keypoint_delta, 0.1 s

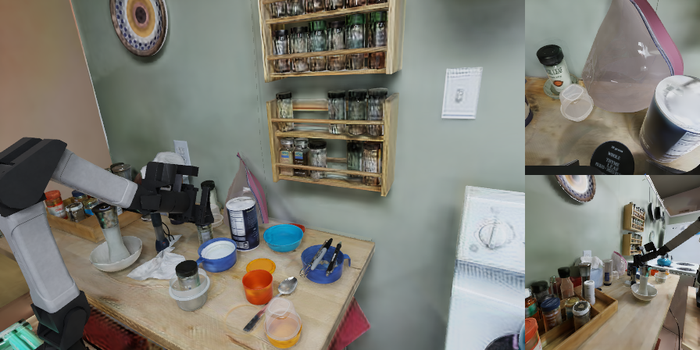R -220 439 834, 42 46 78, 88 0 -47, 73. Camera 548, -3 36 93, 100 9 0

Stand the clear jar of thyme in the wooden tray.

R508517515497508499504508494
